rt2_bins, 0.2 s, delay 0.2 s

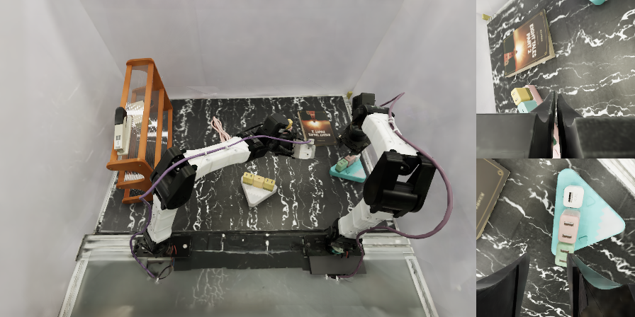R 337 -403 129, 23 -35 -91, -80 -60 3, 43. L 329 -186 172, 23 -83 -51, -80 14 -58, 0. Camera -121 9 845, 51 2 -86, 0 -100 -3

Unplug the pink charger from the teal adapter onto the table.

0 127 127 128 128 129 127 131 127 127 127 128 127 128 255
